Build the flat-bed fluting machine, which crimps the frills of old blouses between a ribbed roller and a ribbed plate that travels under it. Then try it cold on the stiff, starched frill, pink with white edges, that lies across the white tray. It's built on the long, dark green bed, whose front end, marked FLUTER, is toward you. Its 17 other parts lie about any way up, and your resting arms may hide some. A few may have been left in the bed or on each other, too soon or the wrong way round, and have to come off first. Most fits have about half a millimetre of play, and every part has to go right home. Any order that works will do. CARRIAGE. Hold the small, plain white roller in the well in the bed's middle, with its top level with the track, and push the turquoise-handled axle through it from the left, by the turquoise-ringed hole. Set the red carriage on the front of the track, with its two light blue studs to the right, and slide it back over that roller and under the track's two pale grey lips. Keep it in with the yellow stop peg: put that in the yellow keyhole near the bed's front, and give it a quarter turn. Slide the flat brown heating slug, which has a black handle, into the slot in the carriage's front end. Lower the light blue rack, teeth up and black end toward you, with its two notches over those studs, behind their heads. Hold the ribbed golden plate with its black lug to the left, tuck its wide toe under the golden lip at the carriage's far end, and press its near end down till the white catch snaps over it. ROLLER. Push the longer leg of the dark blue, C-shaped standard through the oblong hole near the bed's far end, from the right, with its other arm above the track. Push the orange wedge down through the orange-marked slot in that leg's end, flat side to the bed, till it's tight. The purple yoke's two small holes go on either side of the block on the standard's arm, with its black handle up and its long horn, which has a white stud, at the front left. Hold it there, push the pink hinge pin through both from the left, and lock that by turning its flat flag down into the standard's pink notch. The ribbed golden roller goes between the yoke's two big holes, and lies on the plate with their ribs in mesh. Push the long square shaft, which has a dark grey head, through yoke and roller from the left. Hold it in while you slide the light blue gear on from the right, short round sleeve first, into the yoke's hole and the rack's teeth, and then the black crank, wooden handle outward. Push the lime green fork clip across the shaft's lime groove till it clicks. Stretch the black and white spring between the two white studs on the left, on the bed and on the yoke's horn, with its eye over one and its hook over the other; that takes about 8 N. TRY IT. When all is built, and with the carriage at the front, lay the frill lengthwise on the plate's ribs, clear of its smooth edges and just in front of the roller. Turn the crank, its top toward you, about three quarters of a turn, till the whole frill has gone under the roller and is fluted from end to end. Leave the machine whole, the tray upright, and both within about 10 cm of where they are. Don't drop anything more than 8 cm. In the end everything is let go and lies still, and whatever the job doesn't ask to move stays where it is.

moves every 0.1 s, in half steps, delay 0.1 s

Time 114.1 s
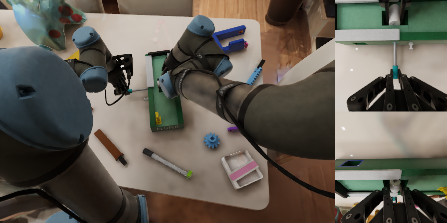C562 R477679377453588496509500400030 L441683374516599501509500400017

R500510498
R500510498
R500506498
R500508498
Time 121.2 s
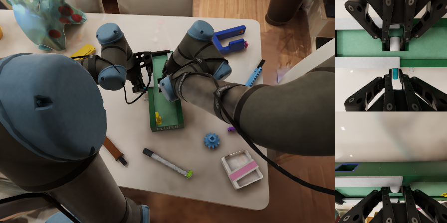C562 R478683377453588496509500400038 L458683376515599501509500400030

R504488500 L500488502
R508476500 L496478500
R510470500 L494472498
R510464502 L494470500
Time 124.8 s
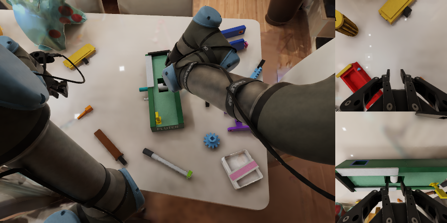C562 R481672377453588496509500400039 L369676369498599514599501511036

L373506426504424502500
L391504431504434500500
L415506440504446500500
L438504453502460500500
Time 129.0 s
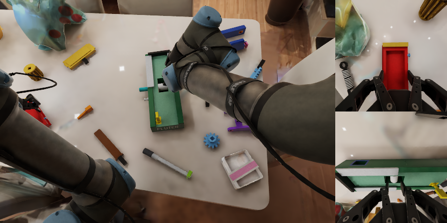C562 R481672377453588496509500400039 L340683352488598513575500567070

L498464502
L498476502
L498488502
L498496502
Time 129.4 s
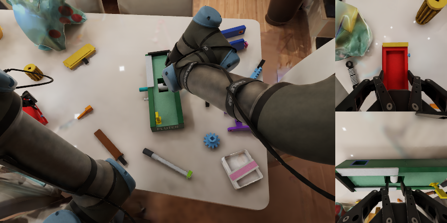C562 R481672377453588496509500400039 L339679352488598513575500567070

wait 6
R498498496502496500500
R495492484506484494500
R490482465514466491500
R484474449521450485500
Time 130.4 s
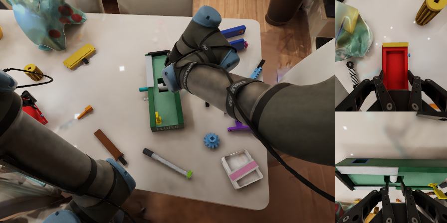C562 R481671376454589495515502401039 L339678352488598513575500567071

R485468439525440483500
R487466433525434479500
R491464434523432481500
R495466440519438483500
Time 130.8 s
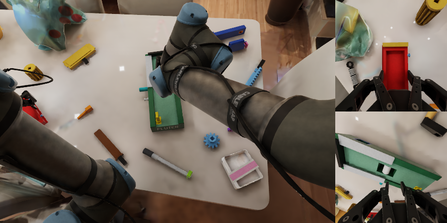C562 R479666367465593494545512412039 L339678352488598513575500567071

R498474452515450487500
R500484466508468490500
R501494484504484496500
R500498494
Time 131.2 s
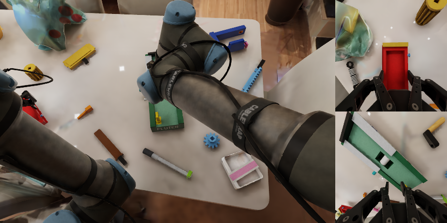C562 R478661358476597494573514433039 L339678352488598513575500567071

hold
hold
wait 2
R498502494502494498500
R495504480504482494500
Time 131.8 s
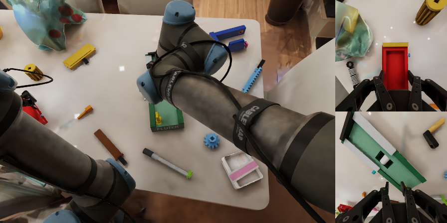C562 R478660357476597494574514434039 L339678352488598513575500567071

R492504462508462490500
R488504445513446487500
R487504435515432483500
R489504431515428481500
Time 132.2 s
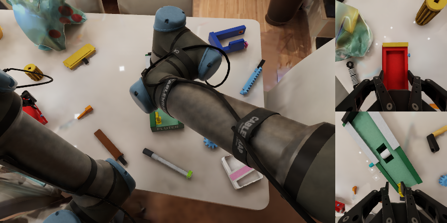C562 R477661352481598494586513450039 L339678352488598513575500567071

R491502432513426481500
R495502440511434484500
R496500452509446486500
R499500470504464490500
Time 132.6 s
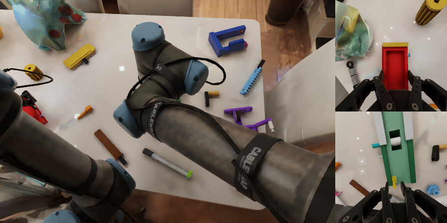C562 R475661339496600498600504497039 L339678352488598513575500567071

R501500486502482494500
hold
hold
hold
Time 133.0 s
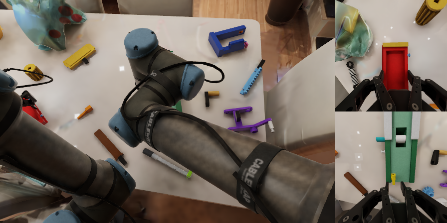C562 R475661336499600499600501509039 L339678352488598513575500567071

hold
R498506500500500502491
R498514500500500502491
R498520498500500500492
R500520500
R500518500
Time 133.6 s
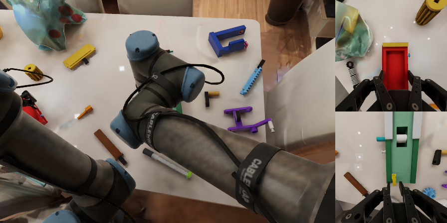C562 R475663336498600499600502509030 L339678352488598513575500567071

R500516500
R502516500
R502516500
R502514500
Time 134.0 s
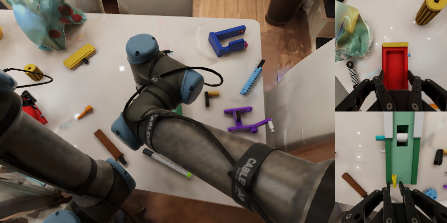C562 R475665336499600500600501509030 L339678352488598513575500567071

R500514500
R500512500
R500512500
R502510498
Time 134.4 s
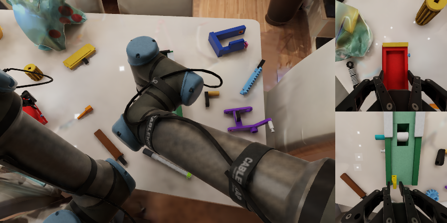C562 R475667336499600500600501509030 L339678352488598513575500567071

R502510500
R502510500
R500510500
R500510500
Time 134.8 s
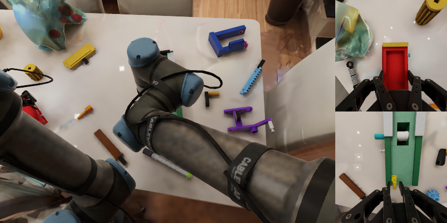C562 R475668336499600500600501509030 L339678352488598513575500567071

R500510500
R500510500
R502510500
R502510500
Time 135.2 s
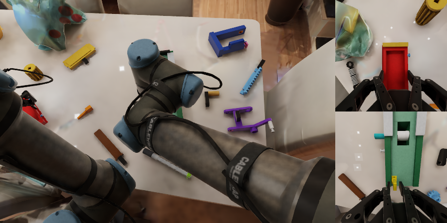C562 R475669336499600500600501509030 L339678352488598513575500567071

R500510500
R500510500
R500510500
R502506498
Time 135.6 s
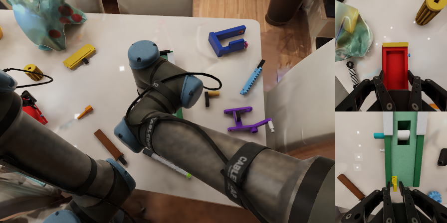C562 R475670336499600500600501509030 L339678352488598513575500567071

R502504500
R502504500500502500470
R500502500500502500470
R500502500500500500472
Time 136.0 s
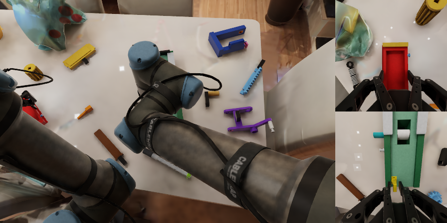C562 R475671336499600500600501509020 L339678352488598513575500567071

R500502500500500500489
R500502500500500500490
R500502500500500500490
hold
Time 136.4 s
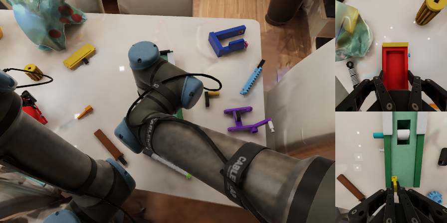C562 R475671336499600500600501509010 L339678352488598513575500567071

hold
hold
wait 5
R500502500500516500490
R500502500500532500490
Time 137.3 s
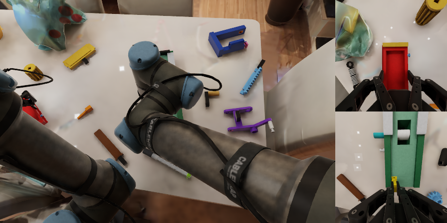C562 R475671336499600500600501509010 L339678352488598513575500567071

R500500500500546498490
R502500498500544498490
R502500498500544498490
R500500500500544500490
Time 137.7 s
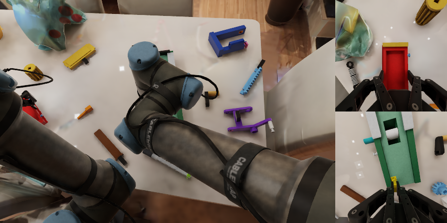C562 R475671336500600500599500483010 L339678352488598513575500567071

R500500500500544498490
R500500500500544498490
R500500500500544498490
R500500500500544500490
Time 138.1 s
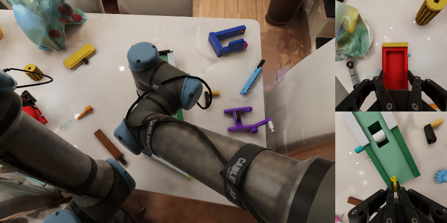C562 R475671336500600500592500460010 L339678352488598513575500567071

R500500500500544500490
R500500500502544500490
R500500498502544500490
R500500500502544500490
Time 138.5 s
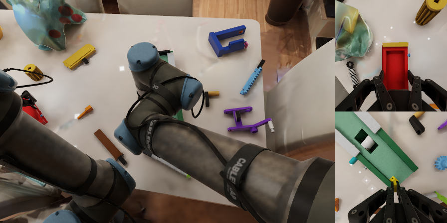C562 R475671336501600500577499437010 L339678352488598513575500567071

R500500500500544500490
R500500500500544500490
R500500500500544500490
R500500500500544500490
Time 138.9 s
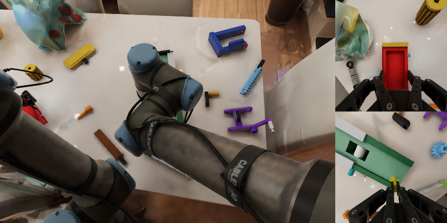C562 R475671336501600500557500418010 L339678352488598513575500567071

R500500500500544502490
R500500500500544502490
R500500500500544500490
R500500500500544500490
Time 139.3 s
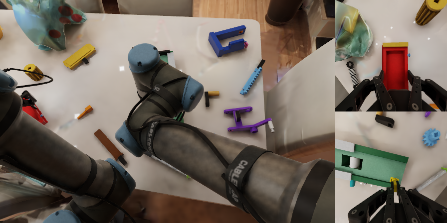C562 R475671336500600500530500405010 L339678352488598513575500567071

R500498500500536500490
R500496500502528500490
R500492500502512500490
R500488500
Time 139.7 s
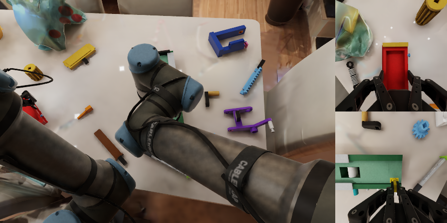C562 R475671336500600500509500400010 L339678352488598513575500567071

R498490500
R498492500
R498494500
R498494500
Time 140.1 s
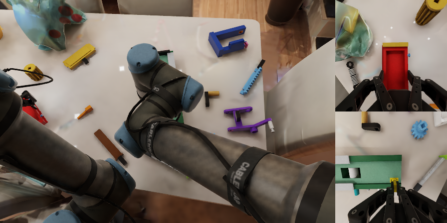C562 R475670336500600500508500400010 L339678352488598513575500567071

R498496500
R498496500
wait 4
R500488500
R500476500
R500468500
R500468500
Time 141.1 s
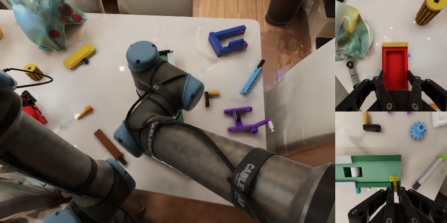C562 R475667336500600501508501400010 L339678352488598513575500567071

R500470500
R500470500
R500480500
R500490500
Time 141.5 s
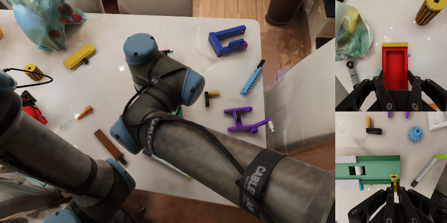C562 R475662336500600501508501400010 L339678352488598513575500567071

hold
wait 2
R504502504496500502490
R515502513490502508490
R531502529481504519490
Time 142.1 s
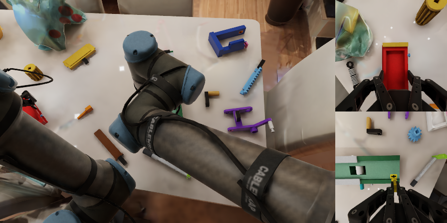C562 R475661336499600499508500400010 L339678352488598513575500567071

R546498546475506531490
R557488563470508543490
R569474577472510551490
R580460588475512557490
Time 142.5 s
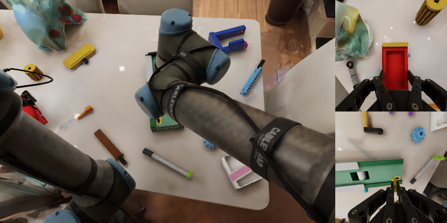C562 R483659345479596485506486401010 L339678352488598513575500567071

R590448596483512561490
R598436598491514564490
R602432593497514560490
R599434580502514552490
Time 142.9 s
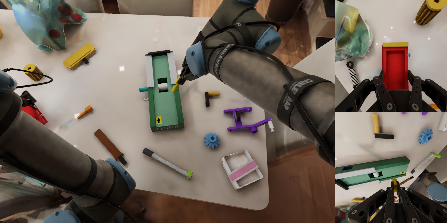C562 R497650359447582478506478403010 L339678352488598513575500567071

R585446564504510540490
R558466541505508526490
R527486519503504512490
R508500504
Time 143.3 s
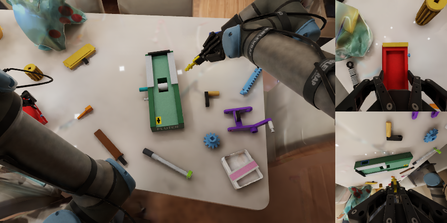C562 R513639372425564485504482402010 L339678352488598513575500567071

R502506500
R500506500
R500506500
R500504500
hold
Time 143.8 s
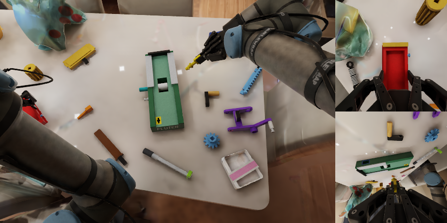C562 R513639372424564485504482402010 L339678352488598513575500567071

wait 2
L514498509
L553494528500506500490
L612488553500514500490
L669482570498524500490
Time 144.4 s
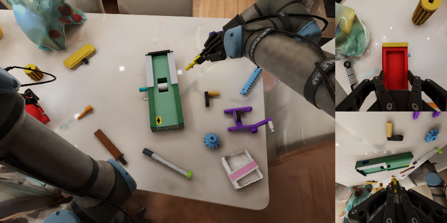C562 R513639372424564485504482402010 L342678354488598513575500566071

L717476572500528500490
L752474561500532500490
L770474540500534500490
L774474514500536500490
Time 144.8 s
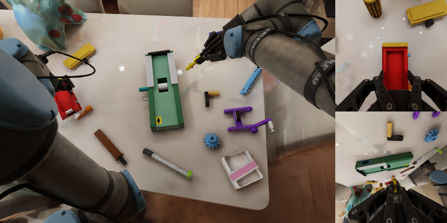C562 R513639372424564485504482402010 L383673367491598515586500551071

L763476490500534500490
L738480469500530500490
L698484457500526500490
L650488455500520500490
